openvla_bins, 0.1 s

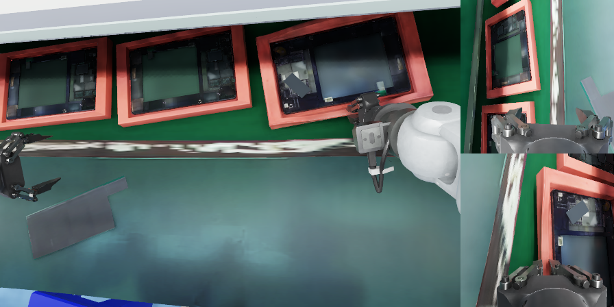R 244 -86 804, -8 -22 97, -22 -95 -23, 13. L -357 9 792, 46 -27 85, 6 96 27, 89. Camera 853, -22 -19 -96

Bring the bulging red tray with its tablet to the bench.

128 129 129 127 128 129 0 128 128 128 128 128 128 255
